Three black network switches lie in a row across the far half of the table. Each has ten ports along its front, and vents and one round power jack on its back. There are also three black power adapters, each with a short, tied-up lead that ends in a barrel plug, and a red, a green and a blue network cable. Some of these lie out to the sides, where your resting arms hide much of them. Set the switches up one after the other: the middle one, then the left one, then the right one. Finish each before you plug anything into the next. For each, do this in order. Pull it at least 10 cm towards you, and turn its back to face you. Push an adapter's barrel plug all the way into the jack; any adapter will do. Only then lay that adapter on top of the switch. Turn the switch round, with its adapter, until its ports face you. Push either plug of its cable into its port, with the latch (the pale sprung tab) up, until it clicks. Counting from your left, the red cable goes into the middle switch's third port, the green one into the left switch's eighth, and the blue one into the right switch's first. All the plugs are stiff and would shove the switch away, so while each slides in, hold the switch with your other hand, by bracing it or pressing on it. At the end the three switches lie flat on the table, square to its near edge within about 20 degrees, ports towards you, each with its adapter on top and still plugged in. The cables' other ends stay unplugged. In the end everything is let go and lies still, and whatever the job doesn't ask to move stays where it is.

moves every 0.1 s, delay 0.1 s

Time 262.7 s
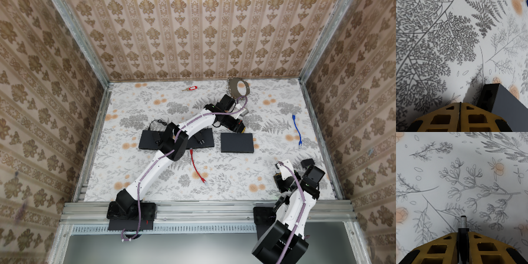C559 R581736336482578559593494536008 L554740396574566487539442428000

R468494522500518507493 L502495499
R480500519499521507493 L502494499
R486498526501527506493 L502494499
R488492536505530505493 L502494499
R482490539507526505493 L502494499
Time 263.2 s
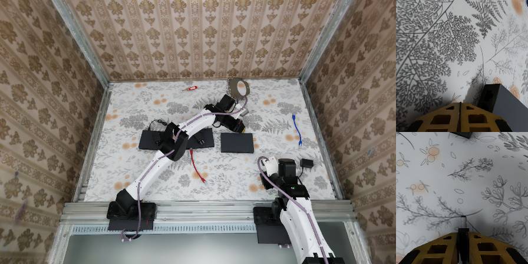C559 R567738339483582554595499531009 L554740396574566487539442428000

R479485544510526506492 L502494499500500500500
R479477550514526506492 L502495499
R477473551515523507492 L502495499
R480473544515519507492 L502495499
R482477539514516508492 L502495498
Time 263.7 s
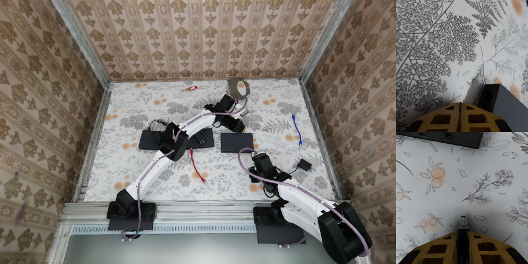C559 R560741345496585553599497511009 L554740396574566487539442428000

R481480535513513507492 L502495498
R480482534511511506492 L503495497
R480482532511509506492 L503495497500501500500
R482483529510508506492 L503496497
R484483525510506506492 L503496497
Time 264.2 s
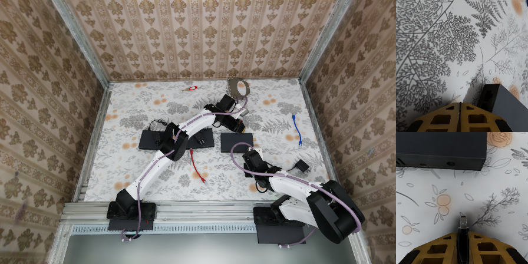C559 R557741350503583555600497499009 L554739396574566487538442428000

R487485524509505505492 L502500496
R490488524508503505492 L501502496
R491490524507502504492 L501502496
R492491522506502504492 L501502496
R492491519505501504492 L501502497
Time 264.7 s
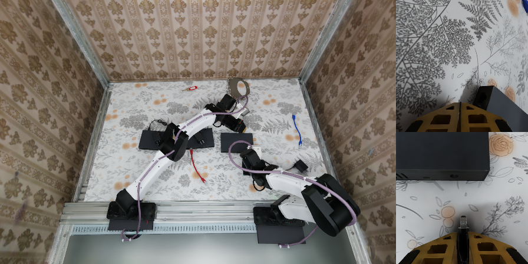C559 R556741353504582557600498496009 L555739395575565487538442428000

R493491517505500503493 L500502498
R492491515505500503493
R492491514505500503492
R492491514505500503492
R492491514504500503492
